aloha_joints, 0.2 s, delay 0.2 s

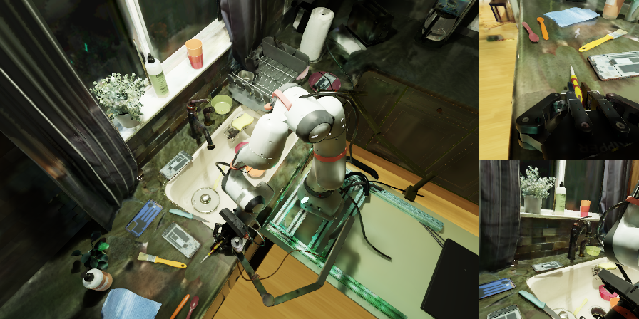R joints 26 18 35 -149 161 139 -7, 497 -187 14, 86 -13 -49, -15 -99 0, 19. Camera 652 64 1182, -41 -32 -85, -62 79 0
[0.451, 0.313, 0.618, -2.595, 2.812, 2.419, -0.117, 0.21]

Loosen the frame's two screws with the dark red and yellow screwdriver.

[0.422, 0.196, 0.668, -2.591, 2.725, 2.530, 0.018, 0.00]
